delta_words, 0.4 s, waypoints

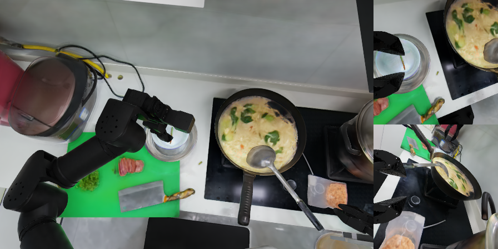R 492 843 16, -64 53 56, 74 61 28, 42. L -46 815 268, 29 96 0, -39 11 -91, 36. Camera 1021, 0 94 34, 100 0 0

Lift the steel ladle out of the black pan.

R left 25 down 9 away 17 tipnear 12 ccw 5 tipleft 24 close 1 L right 55 up 66 near 51 tipaway 9 cw 26 tipright 6 close 1
